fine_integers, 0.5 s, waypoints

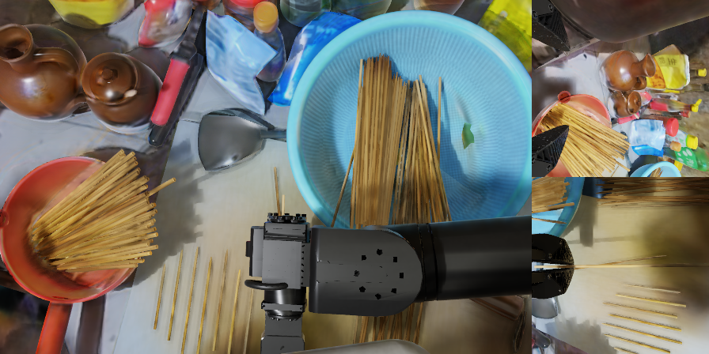R 312 27 113, 24 3 -97, -8 100 1, 3. L 265 451 210, 74 -29 -60, -36 -93 1, 92. Camera 152 30 1093, 24 3 -97, 12 -99 0
31234,2692,11337,-1218,28922,240,279,26459,45067,21022,26223,-4840,13085,9240

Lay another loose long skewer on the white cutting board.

28960,3693,5921,-2525,28844,305,0,26459,45067,21022,26223,-4840,13085,9240
